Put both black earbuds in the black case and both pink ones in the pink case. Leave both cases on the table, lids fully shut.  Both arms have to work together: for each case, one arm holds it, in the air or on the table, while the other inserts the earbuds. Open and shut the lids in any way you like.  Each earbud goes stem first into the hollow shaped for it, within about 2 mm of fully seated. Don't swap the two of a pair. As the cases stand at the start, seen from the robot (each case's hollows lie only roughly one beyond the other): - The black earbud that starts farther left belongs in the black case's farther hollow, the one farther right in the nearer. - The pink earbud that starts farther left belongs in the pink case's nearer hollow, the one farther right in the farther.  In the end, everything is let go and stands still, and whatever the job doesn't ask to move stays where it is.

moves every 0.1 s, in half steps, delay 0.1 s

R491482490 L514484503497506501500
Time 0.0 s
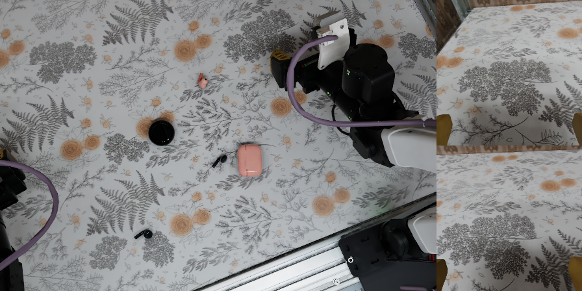C579 R535673332457544579589504546094 L390675274448543574584511552093

R483464478 L528468506493512502500
R467450464490492509500 L541460510489526502500
R457440455482488519500 L550454520485538505500
R450448446468484526500 L559462525481546505500
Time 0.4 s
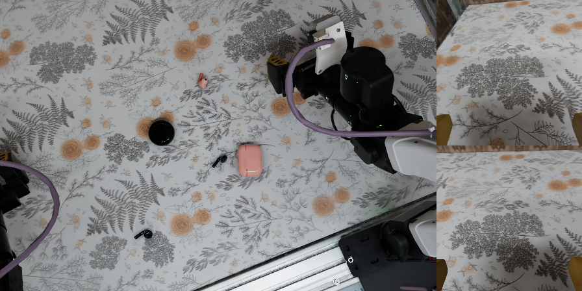C579 R533668327455546577587506548094 L393671273453546576588513546093

R438454439461478530500 L570476525474550505500
R447468449469480524500 L559486519479540505500
R444470444467480524495 L562486518481540504500
R438468437466480526495 L564484516483540504500
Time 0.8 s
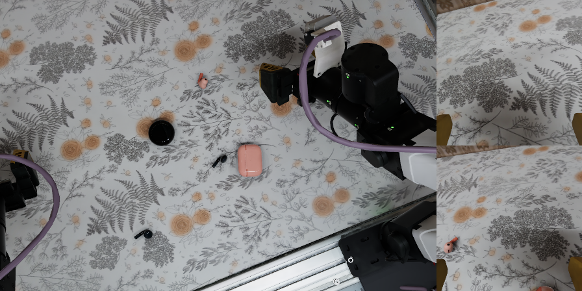C579 R527665321446551567583520552093 L400670276466553577594518529093

R440458445473482526500 L559478519488536504500
R434446442473482530492 L564470523490538505500
R434448438471482531495 L569472522488540504500
R439450442474482528500 L565474521490538505500
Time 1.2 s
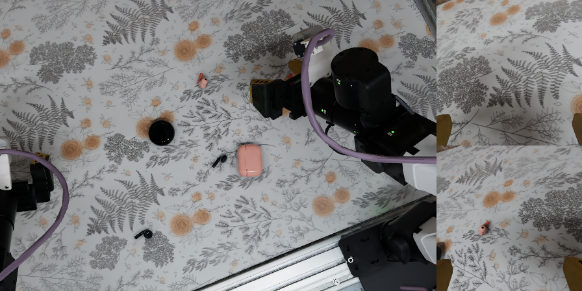C579 R519663311435555552575537555083 L410671278479562576597521509093

R436448439473480530490 L571474521488538504495
R435444436471480531495 L576480519486540503495
R438444444474482528494 L568480518488536504495
R436442439472480532490 L573488517486538503493
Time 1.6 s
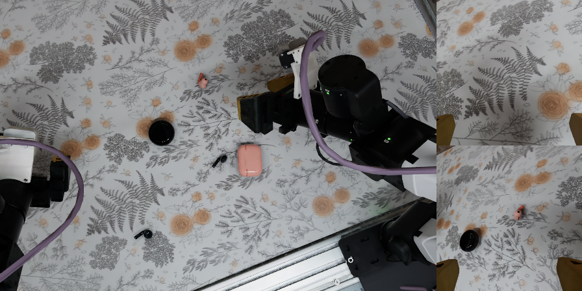C579 R511661302426555538566552554076 L420668281491566575597523491088

R433440435470480533495 L580498516480542503494
R444444446476482529494 L570500514482536502500
R443440448472480532490 L576502514482538502500
R440438449469480535495 L580504514480540501500
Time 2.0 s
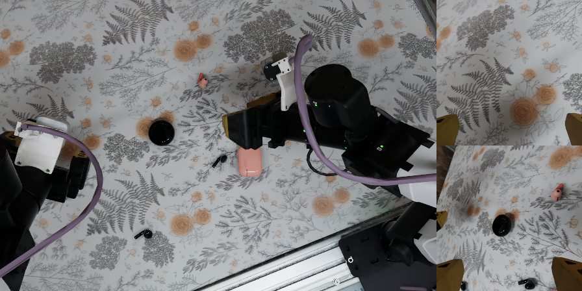C579 R505660294419553526558564551065 L429669284501571570594523475082

R448440458477482532496 L567504511483534500500
R447442460476478534500 L572504513483538500495
R448444463473478537495 L575506510480542501495
R451446466467474541500 L591510514476548501492
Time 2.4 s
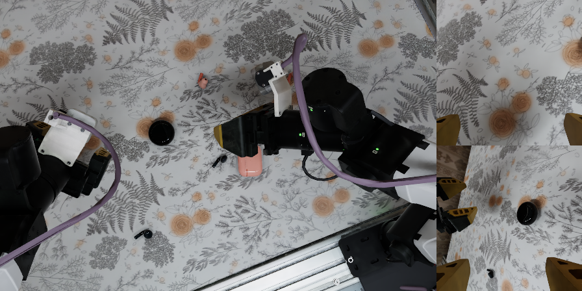C579 R500658288412546512547577543057 L440671287512578562588521457078

R457450466464470542500 L598512512474552501495
R469454475474476535500 L591516508473552502500
R481460482484482524500 L585522501471552502500
R490466487493488517500 L576524497471554502500
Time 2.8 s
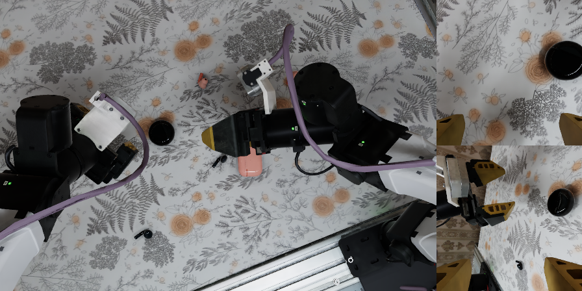C579 R495655284407536499533588535056 L452673291522584550576518438073

R493474491497492514500 L568524492471550502500
R493478495498494510500 L550518487477540499500
R495482496499494508500 L543518482477538499500
R497488497500496506500 L538518480477536498500
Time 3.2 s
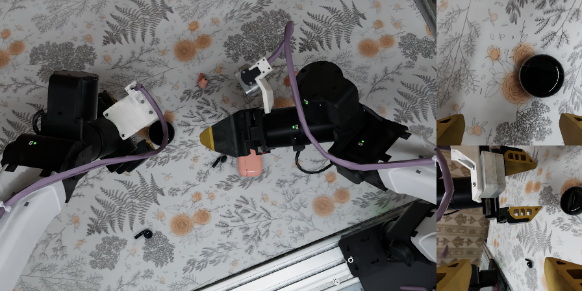C579 R494653283405532495528590534056 L460676293528589536562512422073

R498492499 L536516484479536498500
R497494501 L533514483482530497500
L529512481482526497500
L526512482484522496500
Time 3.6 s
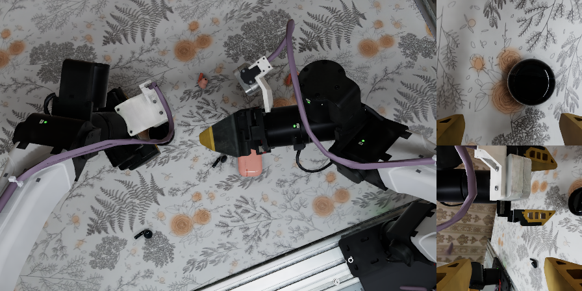C579 R494651283405529494525591534056 L463679294531591527551508414073

L524514482484522496500
L524516482484522496500
L524512483484518496500
L521508485487514495500
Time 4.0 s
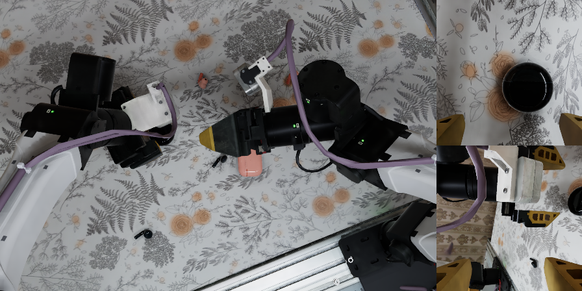C579 R494651283405529494526591534056 L465681294532592522545505411073

L518502481490512494500
L515500482491510495500
L515498482491508495500
L515500484491506495500
